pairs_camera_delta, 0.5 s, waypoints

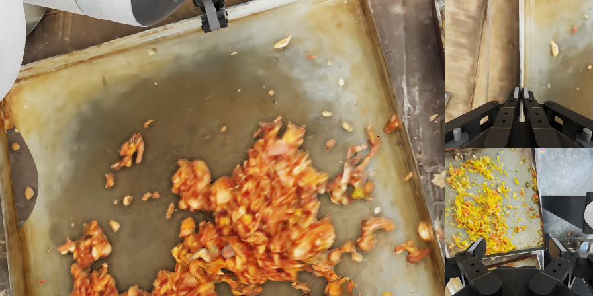R 384 66 370, 16 26 95, -7 96 -25, 85. L -9 -156 794, 16 27 95, 23 93 -30, 4. Camera 754, -16 -26 -95

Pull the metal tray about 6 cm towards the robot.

L: position x=-2 y=+49 z=-11 rotation rx=+0.0 ry=-0.6 rz=-0.7 grip=-4
